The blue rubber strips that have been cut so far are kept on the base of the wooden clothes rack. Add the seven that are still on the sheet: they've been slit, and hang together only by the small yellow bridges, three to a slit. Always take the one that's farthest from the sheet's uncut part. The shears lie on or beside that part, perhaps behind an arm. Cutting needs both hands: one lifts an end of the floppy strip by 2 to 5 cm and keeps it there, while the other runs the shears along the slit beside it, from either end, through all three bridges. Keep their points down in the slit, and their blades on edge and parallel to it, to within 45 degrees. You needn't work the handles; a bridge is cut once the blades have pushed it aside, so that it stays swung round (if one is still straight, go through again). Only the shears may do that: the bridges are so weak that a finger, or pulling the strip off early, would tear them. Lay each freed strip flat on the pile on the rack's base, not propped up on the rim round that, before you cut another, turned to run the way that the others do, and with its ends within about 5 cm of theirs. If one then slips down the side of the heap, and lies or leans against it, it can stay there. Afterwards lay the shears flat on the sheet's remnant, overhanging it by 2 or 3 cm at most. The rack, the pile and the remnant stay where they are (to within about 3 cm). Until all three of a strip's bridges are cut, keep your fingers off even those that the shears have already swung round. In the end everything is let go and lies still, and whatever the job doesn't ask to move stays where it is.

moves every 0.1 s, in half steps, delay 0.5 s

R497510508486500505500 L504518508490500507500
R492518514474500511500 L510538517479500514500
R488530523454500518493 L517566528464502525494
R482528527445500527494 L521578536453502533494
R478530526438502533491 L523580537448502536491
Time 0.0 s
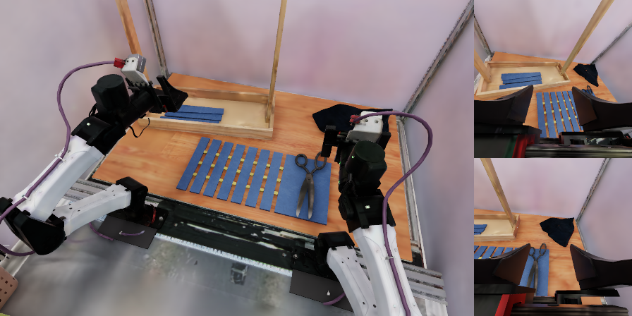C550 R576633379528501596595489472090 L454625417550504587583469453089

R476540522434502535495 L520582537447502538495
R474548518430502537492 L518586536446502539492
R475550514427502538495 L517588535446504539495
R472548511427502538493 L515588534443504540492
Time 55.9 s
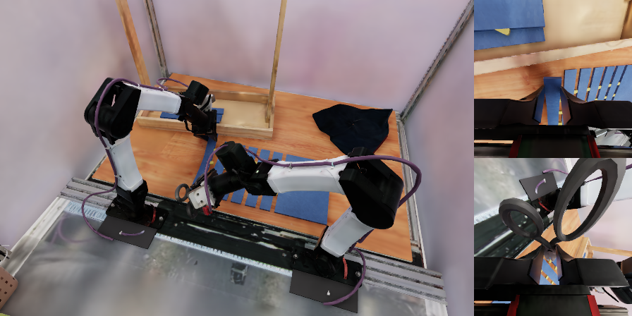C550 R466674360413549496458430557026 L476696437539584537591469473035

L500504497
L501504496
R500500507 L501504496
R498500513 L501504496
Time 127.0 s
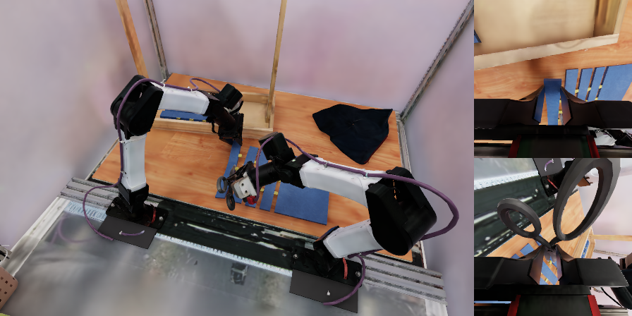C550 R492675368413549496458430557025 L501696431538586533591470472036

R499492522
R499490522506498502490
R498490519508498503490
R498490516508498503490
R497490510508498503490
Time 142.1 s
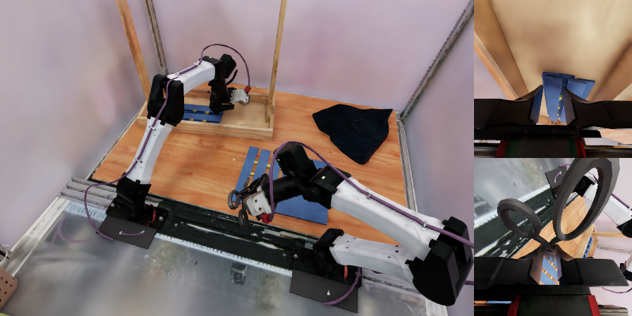C550 R502667350415553498457433561025 L481696480517596522485525404045

L532382407501448488505
L541418391497434488508
L540454385491426488505
L535478389487418490507
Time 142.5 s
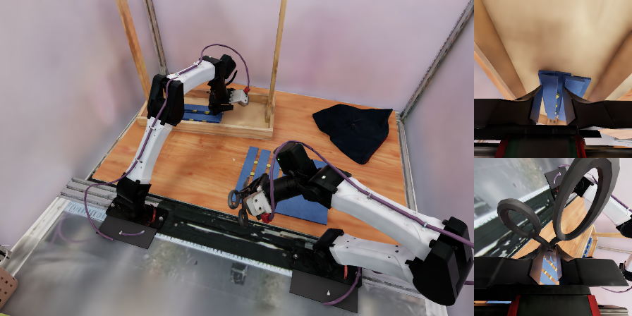C550 R502666350415553498457433561025 L479695477514597519486521403045

L533482395487414490500
L537474400490412490505
L540466403491412488500
L545462406491412488500
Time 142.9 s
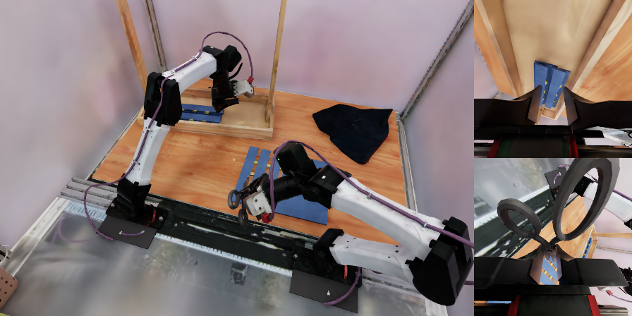C550 R502666350415552498457433561025 L484682465514597521507521402051

L552462407492414487500
L557462413494414488500
L564464418494414488500
L569474421493414490500
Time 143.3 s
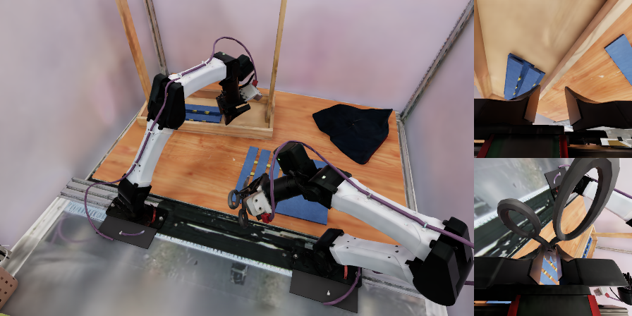C550 R502666350415552498458433561025 L490684451508598517542512410058

L569492421489414492500
R500514500 L564538441488432496500
R500528500 L561572461490450500500
R500540500 L558582483496468499500
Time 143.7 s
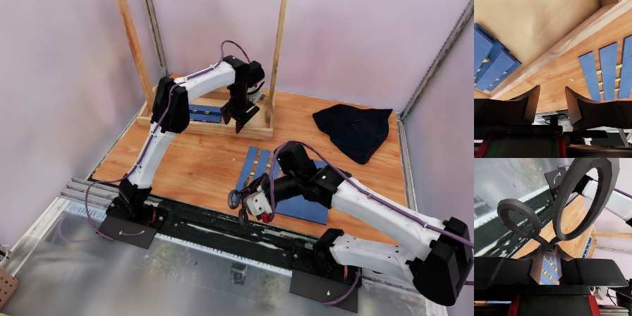C550 R502666350415552498458433561025 L498682438505599514573506432058

R501556498 L557582497500482497500
R504548498 L545550503504490495500
R503532500 L532518504505494494500
R500516503 L522496504505496494500
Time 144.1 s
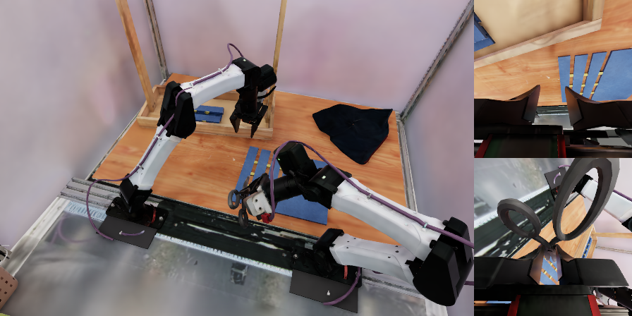C550 R502666350415552498458433561025 L508682428504599512592501461058

R499512504 L519488502505498494500
R502514501 L517488500505500494500
R503516500 L516490499504500495500
R504516498 L513490500
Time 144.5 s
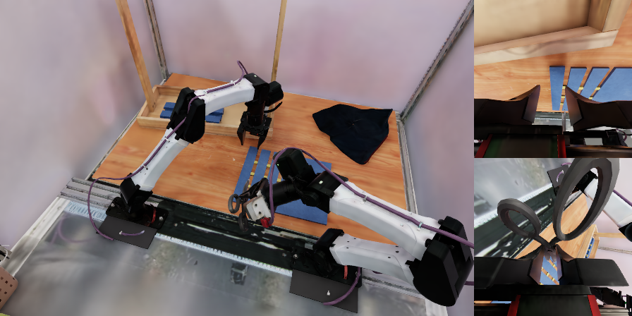C550 R502671350415552498457433561025 L514695426500600509596502471058

R503510500 L511490498
R502506501 L504496498
hold
L496504499
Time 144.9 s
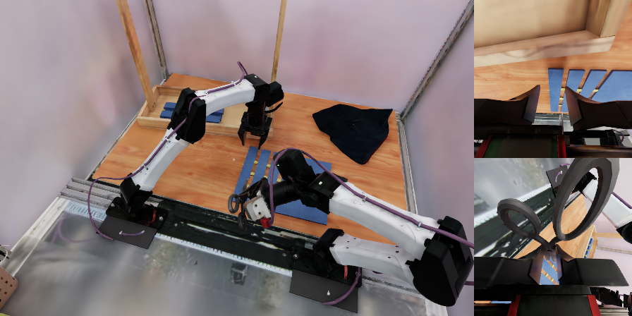C550 R501671350414551498458432560025 L515696427501599510596501472058

L496504499
L496504499
L496502499
L496504499
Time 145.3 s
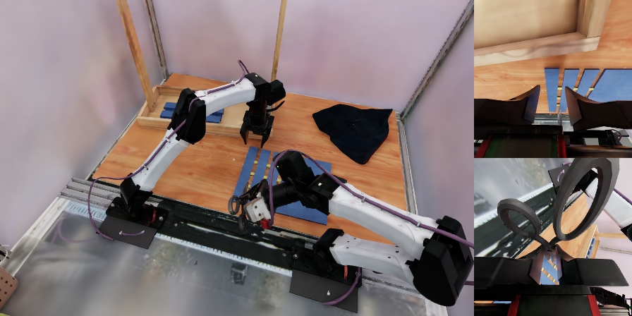C550 R502673350415552498458433561025 L517694427504599512596499472058

L496502499
L496502499
L496502499
L497502498
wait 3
R492500487 L497516500500500500495
R488500473 L497532500500500500495
R482500464 L497546500500500500489
R483498465501506498490 L505540504502502497493
R489496482503512500490 L513524510506502492495
R492496497503516500490 L514508511506502492500
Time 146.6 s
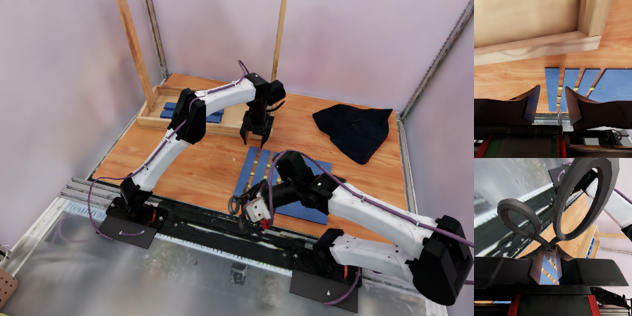C550 R502673350415552498457433561025 L516694427503599511596500472058

R495500504503518500490 L513498510506500492500
R497498510504518501490 L511490508505500494500
R498494513504516501490 L510490507505500494500
R498490519506514502490 L508490506504502495500
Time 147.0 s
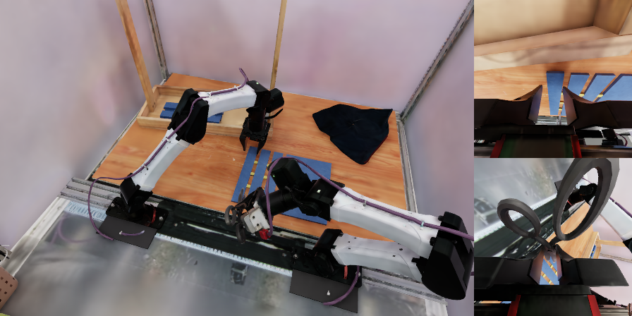C550 R499674342415552492453434558025 L514702425500600509596503472048

R499486522506514502490 L509496504504502495500
R498488519506512502490 L508502503504502495500
R500488517505512504490 L508504503
R498488516505510504490 L503508502
